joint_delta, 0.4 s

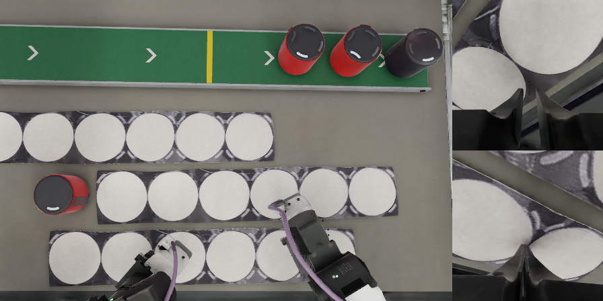R joints 29 77 36 -39 3 3, 166 -215 16, 14 5 -99, 45 -89 2, 0. L joints -60 72 34 -33 -7 -18, 121 121 31, 26 -23 -94, -65 -76 0, 17. Camera 303 -12 878, 10 -3 -99, 1 -100 3

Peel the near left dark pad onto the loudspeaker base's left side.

R504506486525495503500 L499513476534502498501
